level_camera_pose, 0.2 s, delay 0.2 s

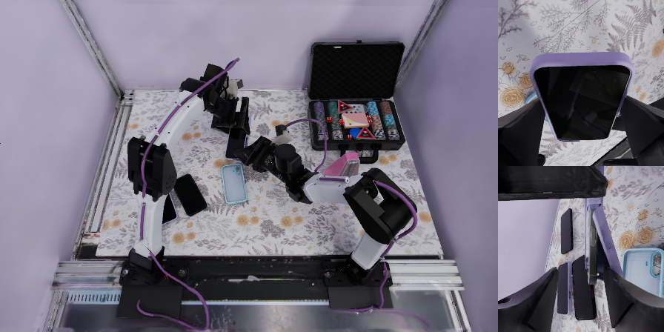R -31 812 512, -65 22 72, 52 82 22, 47. L -45 805 602, 52 83 23, 84 -43 -33, 75. Camera 965, -1 87 50, 100 1 0
R492703378435522572552582522047 L489701401552583523584457467075

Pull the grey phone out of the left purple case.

R492703378434521572552582523048 L489701401552582523584456467034
